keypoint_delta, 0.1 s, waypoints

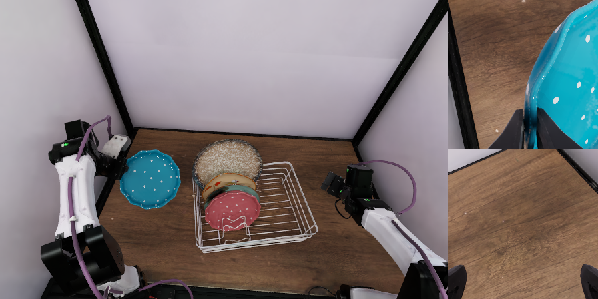R 437 706 475, 27 63 73, 88 14 -45, 88. L -312 615 467, 17 84 51, 96 -2 -29, 9. Camera 859, 2 74 67, 100 -2 0

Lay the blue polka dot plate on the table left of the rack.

R500500500 L474535525530488495548495490
